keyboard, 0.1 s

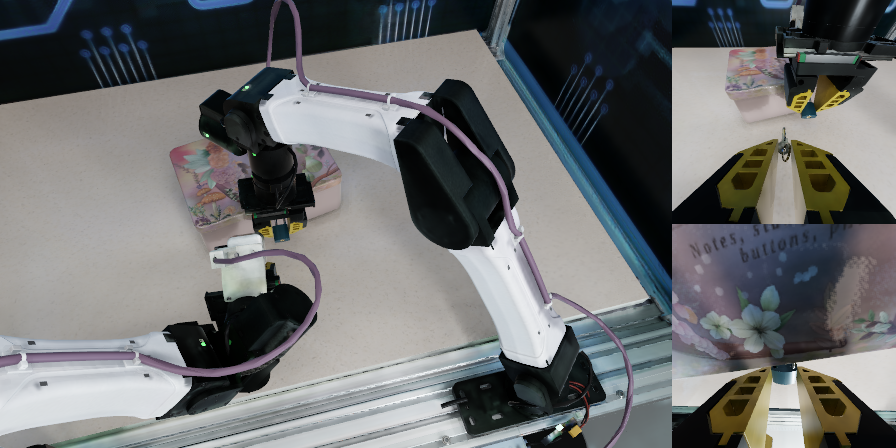R -86 633 401, -2 100 -8, 98 3 21, 23. L -116 612 320, -8 44 89, 99 -5 12, 12. Camera 702, 0 84 54, 100 0 0

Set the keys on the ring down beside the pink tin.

R> x23 L> a15 f3 s3 k3 e2 x12
